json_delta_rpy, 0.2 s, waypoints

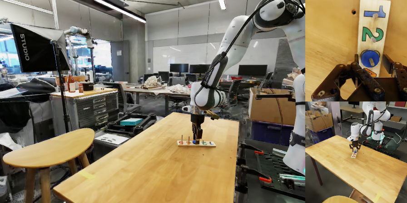R 456 -41 30, -1 0 -100, -49 87 1, 49. Camera 244 809 445, 50 -84 -21, -86 -51 0

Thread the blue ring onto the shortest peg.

{"arm": {"position": {"x": 4.1, "y": -0.7, "z": -2.5}, "rotation": {"roll": -0.2, "pitch": -0.2, "yaw": 0.1}, "grip": 0.58}}
